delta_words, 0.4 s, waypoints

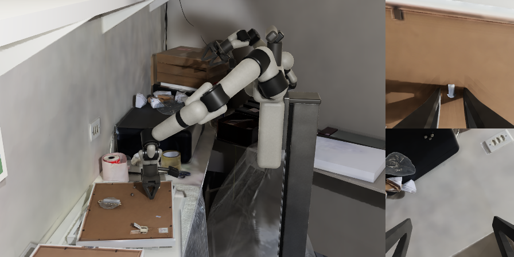R 68 423 2056, -78 62 8, -42 -43 -80, 90. L -160 838 1554, 0 100 -1, 18 -1 -98, 25. Camera 905, 0 34 94, 100 0 0

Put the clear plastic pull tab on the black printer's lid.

L down 1 tipaway 0 close 1
